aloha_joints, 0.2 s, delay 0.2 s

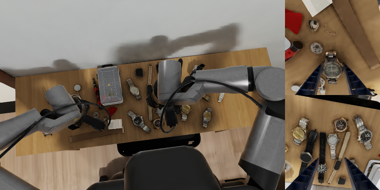R joints -97 -53 92 -111 89 -70 -19, 330 -89 96, 0 0 -100, -17 98 0, 59. L joints -69 71 -82 -114 -104 -66 -32, 317 245 18, 0 0 -100, -86 50 -1, 47. Camera 151 8 1031, 22 -3 -97, -13 -99 0
[-1.199, 1.244, -1.435, -1.991, -1.818, -1.144, -0.560, 0.47, -1.698, -0.924, 1.606, -1.937, 1.558, -1.219, -0.334, 0.58]

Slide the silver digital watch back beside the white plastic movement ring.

[-1.193, 1.234, -1.436, -1.980, -1.825, -1.139, -0.559, 0.62, -1.698, -0.924, 1.606, -1.937, 1.558, -1.219, -0.334, 0.60]
